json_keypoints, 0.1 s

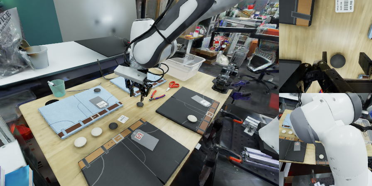R 594 141 84, 0 0 -100, 100 0 0, 58. Camera 308 608 481, 42 -71 -56, -83 -55 7
{"arm": {"points": [593.8, 141.5, 204.4, 554.7, 141.4, 84.3, 633.2, 141.1, 84.4]}}

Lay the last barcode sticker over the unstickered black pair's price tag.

{"arm": {"points": [602.0, 165.6, 204.5, 563.1, 164.9, 84.5, 640.9, 166.3, 84.5]}}
